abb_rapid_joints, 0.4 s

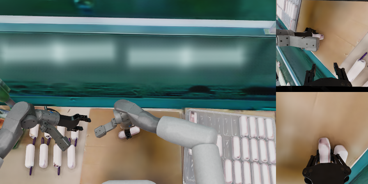R joints 82 -1 -110 -62 19 38 62, 428 49 25, 1 0 -100, 92 38 0, 28. L joints -72 73 86 -91 4 -48 -41, 423 231 150, 14 -67 -73, -41 63 -65, 54. Camera 59 -4 1197, 45 0 -89, 2 -100 1
T_ROB_R: MoveAbsJ [82.0,-0.5,-110.3,-62.1,19.3,38.3,61.7], vmax, fine, tool0;
T_ROB_R: g_MoveTo 27.7;
T_ROB_L: MoveAbsJ [-71.6,72.9,85.6,-91.5,3.7,-48.2,-41.3], vmax, fine, tool0;
T_ROB_L: g_MoveTo 54.1;

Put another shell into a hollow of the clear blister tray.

T_ROB_R: MoveAbsJ [89.4,7.0,-110.3,-71.3,19.1,33.8,66.0], vmax, fine, tool0;
T_ROB_R: g_MoveTo 0.0;
T_ROB_L: g_MoveTo 54.3;
